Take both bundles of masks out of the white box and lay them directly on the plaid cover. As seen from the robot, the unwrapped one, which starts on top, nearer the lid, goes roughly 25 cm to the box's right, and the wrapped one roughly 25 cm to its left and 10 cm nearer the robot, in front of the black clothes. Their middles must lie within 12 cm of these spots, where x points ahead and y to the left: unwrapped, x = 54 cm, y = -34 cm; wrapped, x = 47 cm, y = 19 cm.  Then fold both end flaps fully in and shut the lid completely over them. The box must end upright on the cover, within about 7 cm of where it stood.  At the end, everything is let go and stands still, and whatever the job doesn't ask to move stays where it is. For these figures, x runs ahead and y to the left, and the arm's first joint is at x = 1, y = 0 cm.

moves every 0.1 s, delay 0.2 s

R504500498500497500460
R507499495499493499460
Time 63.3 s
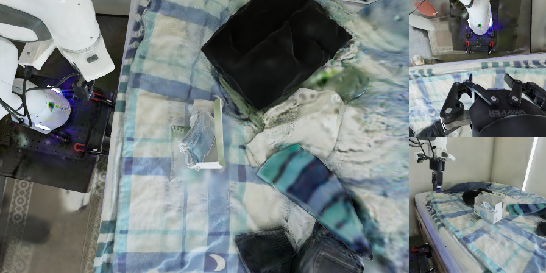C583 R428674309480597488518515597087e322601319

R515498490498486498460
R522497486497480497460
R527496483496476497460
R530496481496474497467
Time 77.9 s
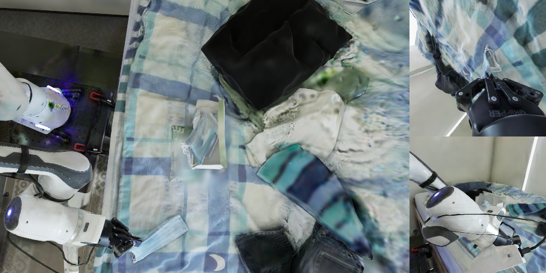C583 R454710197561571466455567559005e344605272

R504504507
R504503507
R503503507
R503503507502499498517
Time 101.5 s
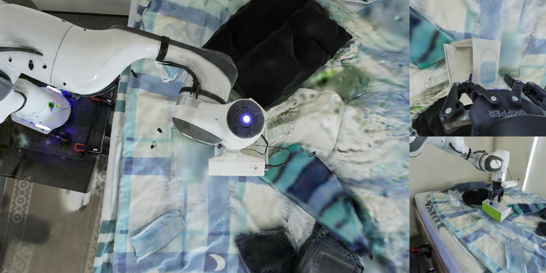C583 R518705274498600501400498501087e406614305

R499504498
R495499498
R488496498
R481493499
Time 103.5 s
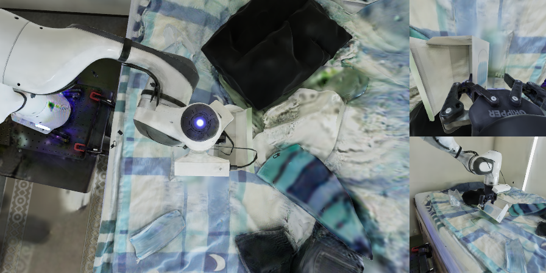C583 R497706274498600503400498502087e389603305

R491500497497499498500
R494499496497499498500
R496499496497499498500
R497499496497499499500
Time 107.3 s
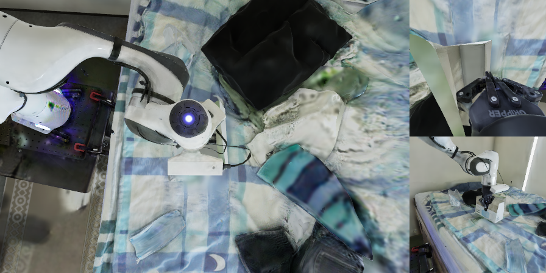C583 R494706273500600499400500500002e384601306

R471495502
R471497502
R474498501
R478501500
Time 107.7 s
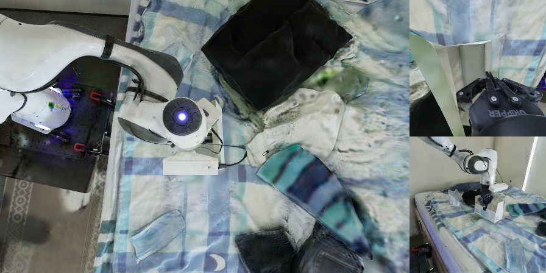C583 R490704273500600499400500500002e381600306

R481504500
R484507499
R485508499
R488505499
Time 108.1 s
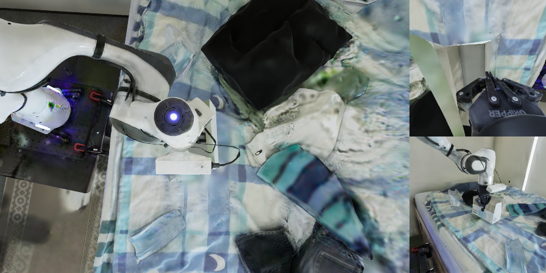C583 R486705274499600500400499500002e378599305

R489503499
R490501499
R490500499
R490500498501500500517
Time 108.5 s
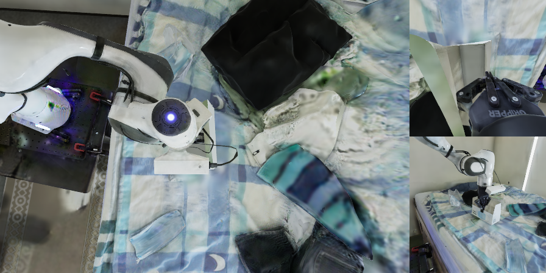C583 R486706274499600500400499500002e378599305

R491500498501500500517
R492500499501500500516
R494500499500500499506
R497499500
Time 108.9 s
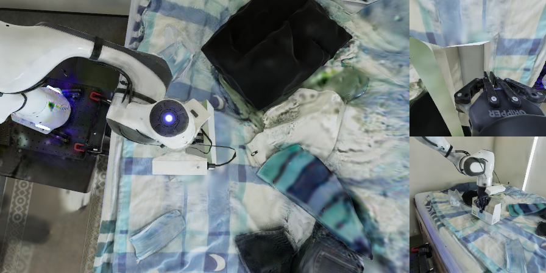C583 R484707273499600500400499501020e377598305

hold
hold
hold
R502501499
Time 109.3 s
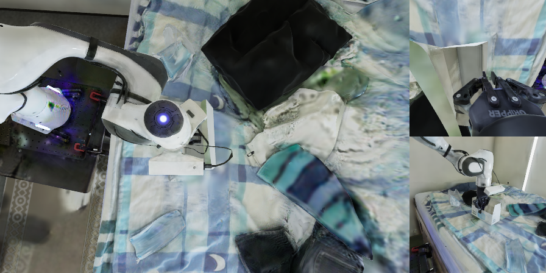C583 R483706273500600500400500501019e375598305

R502501500
R502501500
R502501500
R502501500
R502501500
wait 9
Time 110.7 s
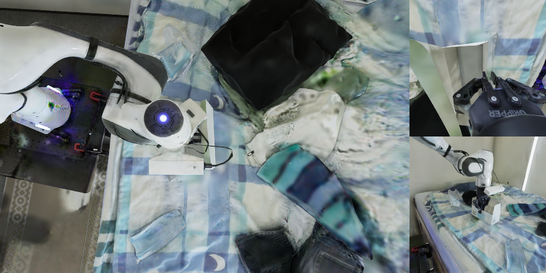C583 R483707273500600500400500501019e375598305

hold
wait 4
R500499500500500493500
R501498500500500486500
R499491501501500481500
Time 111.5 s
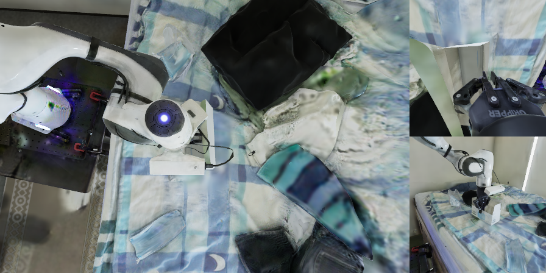C583 R484706273501600499400501501019e375598305

R493483504502500480500
R491467514503500483500
R491455523503500486500
R494448540504500490500
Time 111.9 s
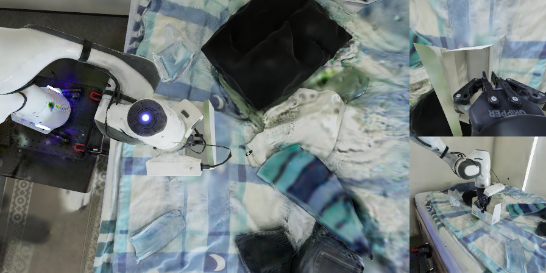C583 R487704272518598498402518500019e369597305

R498446554506501493500
R499458560511502494500
R499469559515503493500
R499480548516503494500
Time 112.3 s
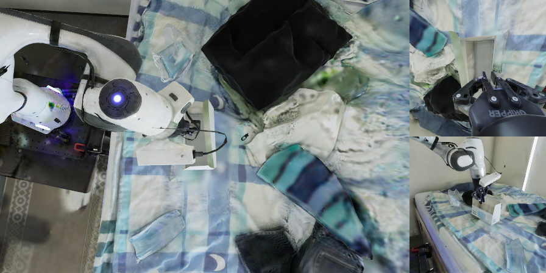C583 R489688283527596501404527499019e359595306

R498489542518503493480
R498495539519503493480
R498497533517502492483
R498498528515501492493
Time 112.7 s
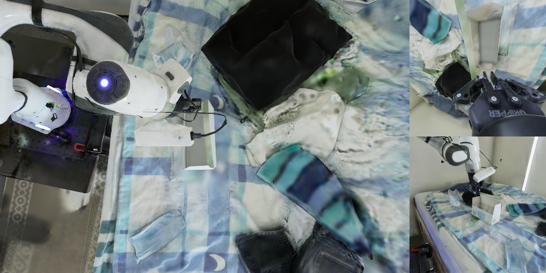C583 R491683296534593515406533506007e355595306

R497498524513501493500
R496498521512501494500
R496498519511501494500
R495498516510501495500
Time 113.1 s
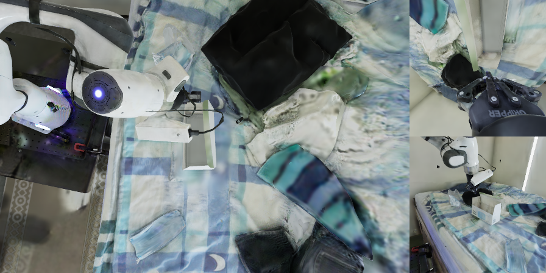C583 R493683303539588526408537511000e354595305

R494498513507501496500
R494498512507501496500
R495498513507500496500
R495498514508500496500
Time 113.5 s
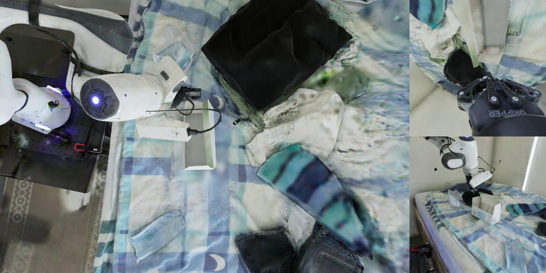C583 R494682306542585531409539514000e354595304

R495499511506500496500
R494499508505501497500
R493499506504501498500
R493499505503501498500
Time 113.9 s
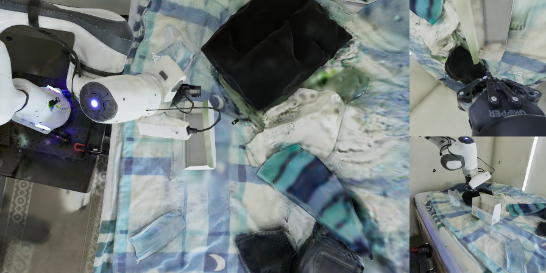C583 R494682309544583535410541516000e354595304

R493499504503500498500
R493499504503500498500
R493499504
R495499503
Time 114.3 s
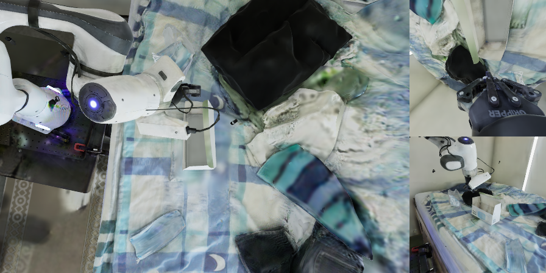C583 R494682309544582536410541517000e353595304

R497499502
hold
hold
R502500499
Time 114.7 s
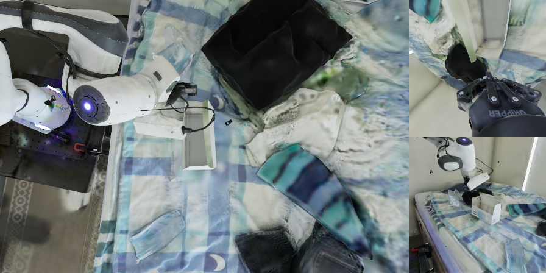C583 R492682310545581537411542518000e351595303

R502501499
R502501499
R502501499
R502501499
R502501499
R502501499
R502501499
R503504499503500501500
R504508498506500502500
R505515497511499503500
R506520496515498504500
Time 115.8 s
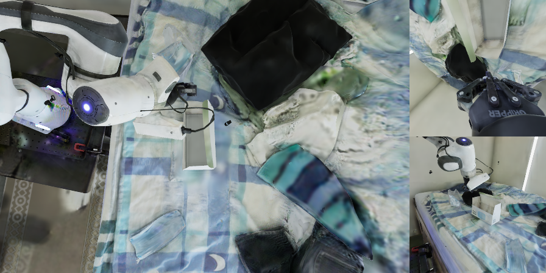C583 R492683310546580539411542519000e352595302

R506521488512498503500
R506519480508498502500
R504516476504498502500
R502514477502498502500
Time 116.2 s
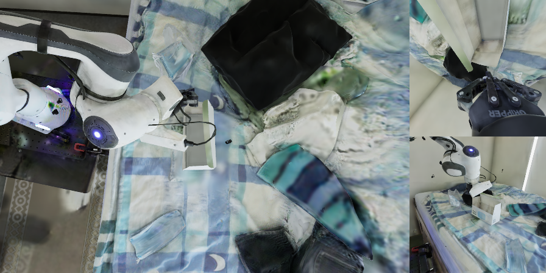C583 R493689306544576548410537524000e357595302

R500513478502498501500
R499515479
R499516482
R499517485
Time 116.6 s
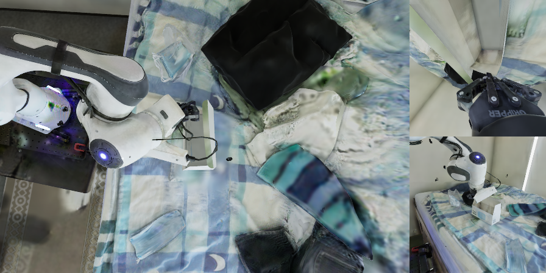C583 R493694298544576549410537524000e363596302

R500518491
R500518495
R501513498
R501507499
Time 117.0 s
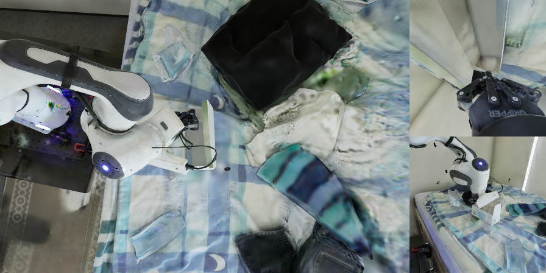C583 R493700295544575549410537524000e366596302

R500502499
R499502499
R499491495
R500481491
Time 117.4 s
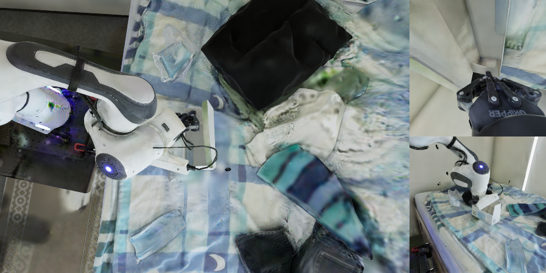C583 R493701295544575549410537523000e368596303

R500465478496499501500
R499452468491500501500
R498453462485501500500
R497459461481501499500
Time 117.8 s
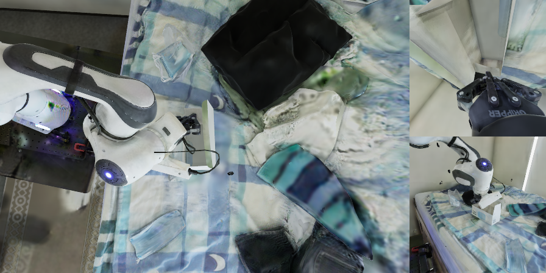C583 R494696289543577547410538521000e367596302

R496470461477502498500
R497478462475503497500
R499483462474503497500
R498485463474503497500
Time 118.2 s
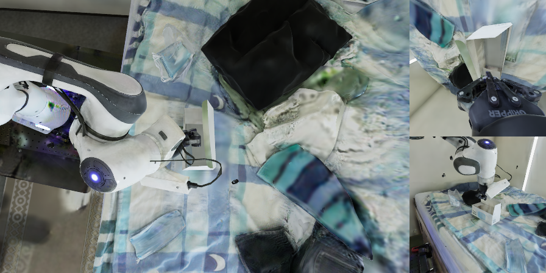C583 R495686275544585529410543511000e362596301

R497487462474503497500
R496488462474503497500
R496489462474502498500
R496490462474502498500
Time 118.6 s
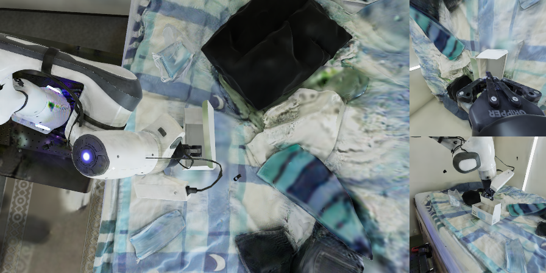C583 R496684261546589504411546499000e361595302

R497491462474502499500
R499494461474502499500
R501498463474502500500
R503501465474502500500
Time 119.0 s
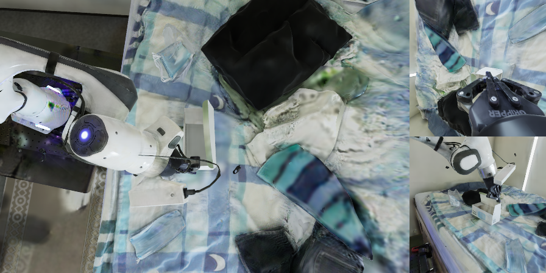C583 R494682247545587479411543487000e361595303

R505511482476502500500
R506520498478502499500
R507521520486501498500
R506517534493500496500
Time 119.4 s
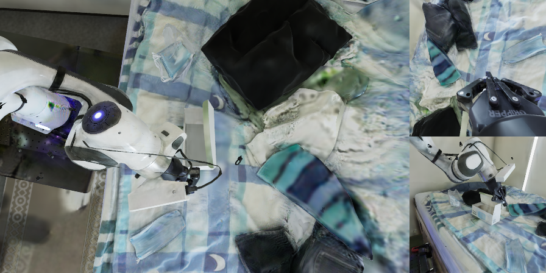C583 R494686237541580455409534477000e365596303

R504512540498500496500
R501508540500500495500
R498509537501500496500
R496510535501500496500
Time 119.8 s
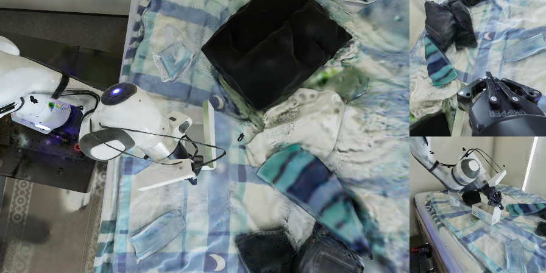C583 R495693245541577450409532475000e368596304

R496512531501501496500
R496513529500501496500
R497514523500500497500
R498516518501500497500
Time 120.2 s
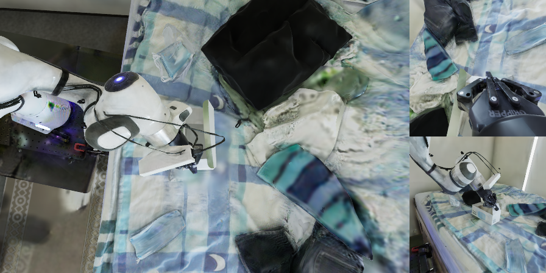C583 R495698252541577450409533475000e369596305

R499511513501500497500
R501505511501500496500
R502501511501500496500
R502501512502500497500
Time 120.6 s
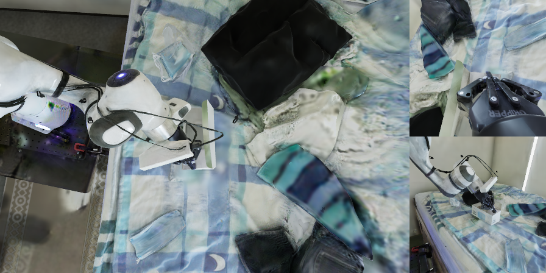C583 R494701254541576449409532475000e370596305

R502491514502500497500
R501481516502499497500
R501461520504499497500
R500441522506499497500
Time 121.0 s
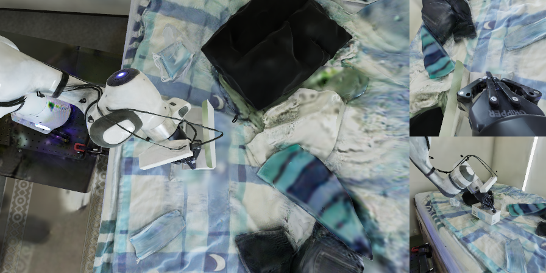C583 R494701255541576450409533476000e368596305

R500435524512499496500
R500437526517498496500
R500449526521498496500
R502459525523497497500
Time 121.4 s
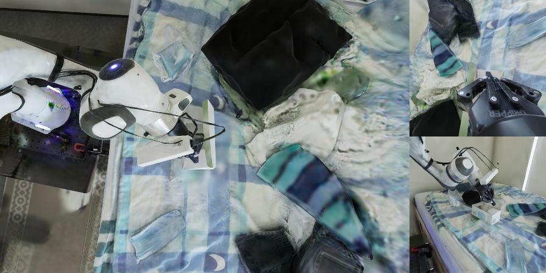C583 R496687260544580459410539480000e362595306

R508469526523498501500
R514475528523499505500
R522482529520499511500
R528488527516499513500
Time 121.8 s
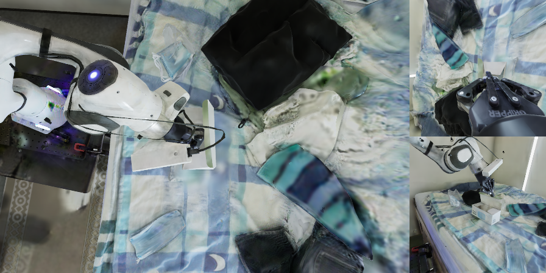C583 R497677266544587479410543490000e359595305

R529493521511499513500
R529497516508500512500
R525498512506500511500
R522497510505500509500
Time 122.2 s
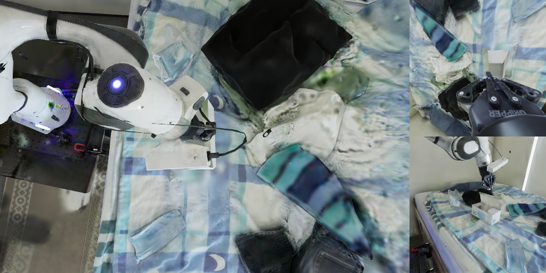C583 R502676273532595492405531497000e366596305

R519495509504499507500
R516493508504499506500
R512493507503499504500
R511492507503499504500
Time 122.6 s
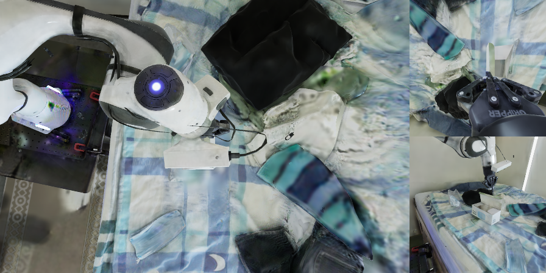C583 R507677275523597496403523498000e376598306

R510493508504499505500
R510493508504499505500
R509493506503499503500
R507493504
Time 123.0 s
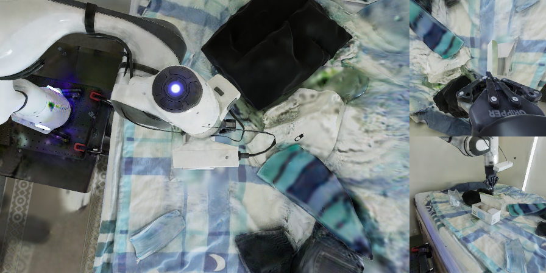C583 R509677277518598499402518499000e380600307

R505493504
R502492503
R501491504
R501492503
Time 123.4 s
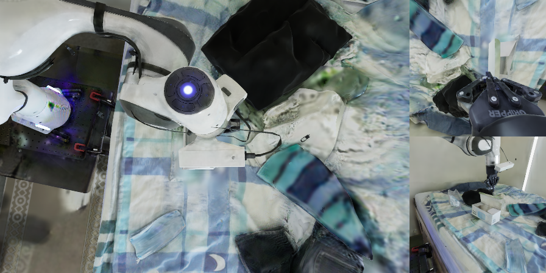C583 R511677277517599499401517499000e383601307

R501495503
R500498502
hold
hold
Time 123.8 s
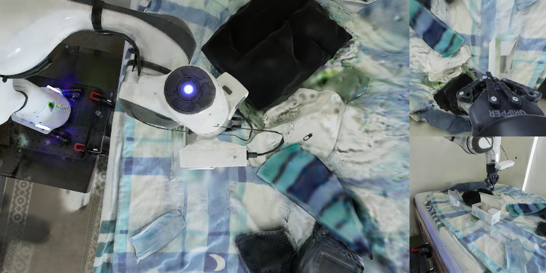C583 R511675278517599500401517499000e383601307

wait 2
R500511500
R501520501
R494528501
R488532501500501499500
R476527501
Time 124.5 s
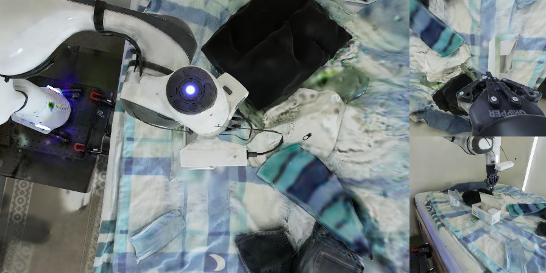C583 R510678278515599501401515499000e384601307

R467520501
R461517502
R458516502
R460520502498500497500
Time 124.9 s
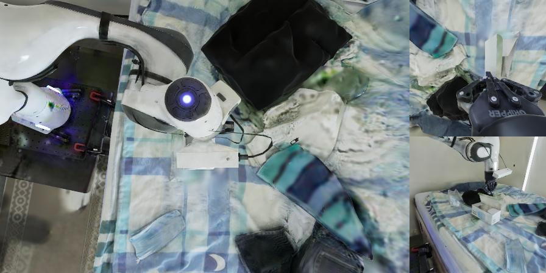C583 R505687278514599501401514500000e381600307

R465523502498499497500
R474518502498499498500
R481518502498499498500
R487516501498499497500
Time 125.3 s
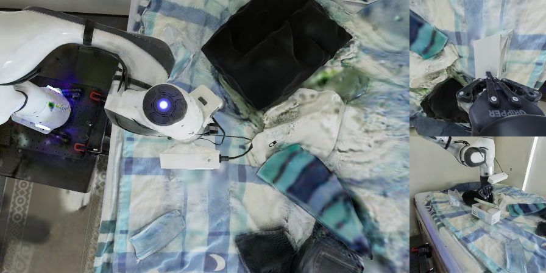C583 R496693278514599502401514501000e375598306

R490515500497499497500
R491512500498499497500
R492509500498499498500
R494508500498499498500
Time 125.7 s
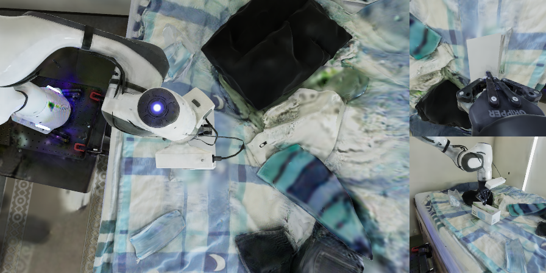C583 R494699278514599502401514501000e374597306

R495507500498499497500
R496508499498500497500
R496509500498500497500
R497506500498499498500
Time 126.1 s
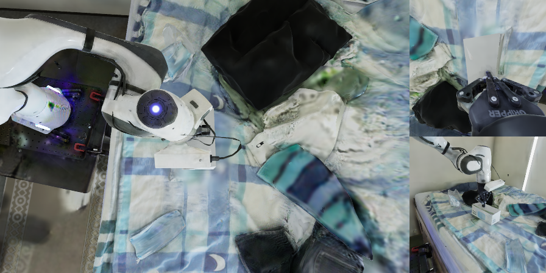C583 R493701278514599502401514500000e374597306

R498504500498499498500
R498502500
R498502500
R498502500
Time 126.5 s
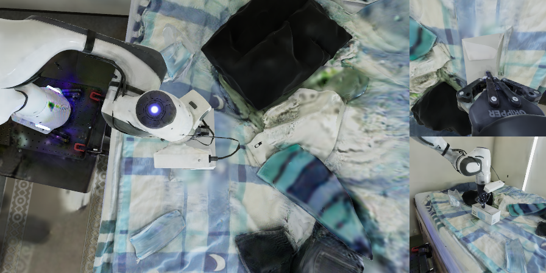C583 R492702278515599502401515500000e374597306

R498502500
R498502500
R498502500
R498502500
R498501500
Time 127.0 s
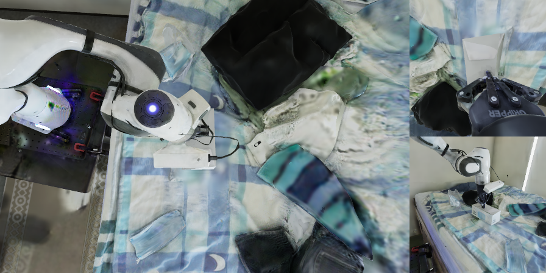C583 R492703278516599501401516499000e373597306

R498501500
R498501500
R498502500
R498501500
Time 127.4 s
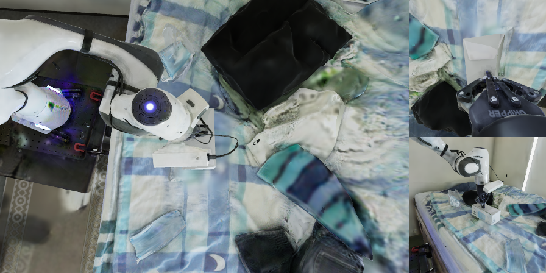C583 R492703278517599500401517499000e372597306

R497492500
R496482500
R487466501501501500540
R479450502501502500540
R464442503501502500540
R451441503501501500540
R444446504501501499540
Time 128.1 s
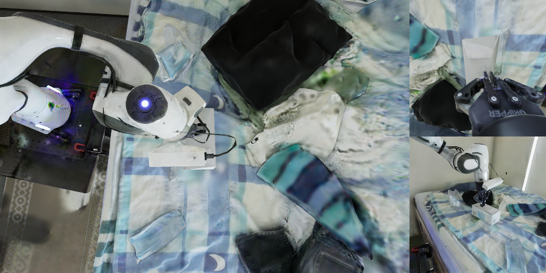C583 R488695278516599499401516498021e365596305

R441452505501501499540
R449461505501502499540
R458469505501502499538
R474479504501502499529
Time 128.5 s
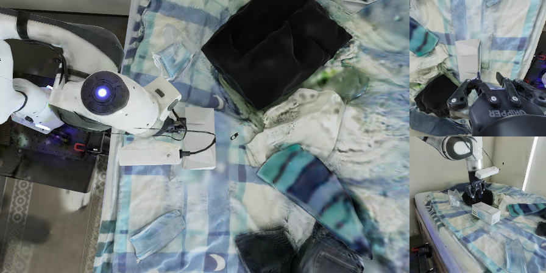C583 R473681278516599500401516498058e349595304

R486487502501501500519
R494492501500501500510
R498494499
R500494499
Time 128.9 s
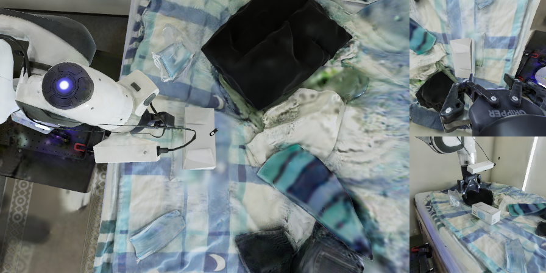C583 R467678280517599500401517498087e339596304

R500493498
R500493498
R500493498
R501494499
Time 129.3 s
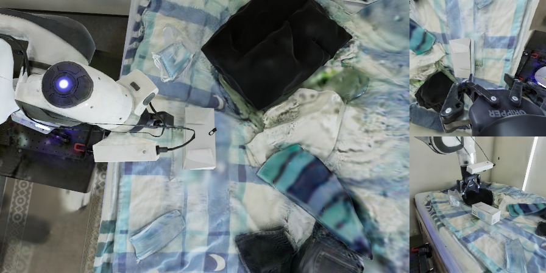C583 R467678279517599500401517499087e339596304

R501496499
hold
hold
hold
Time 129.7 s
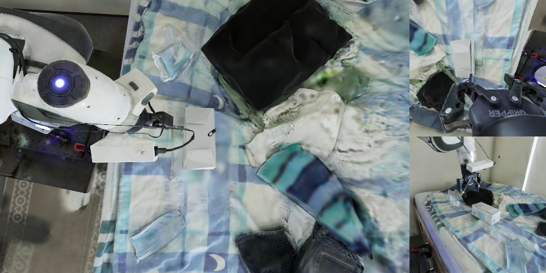C583 R466676279517599500401517500087e338596304

hold
hold
hold
hold
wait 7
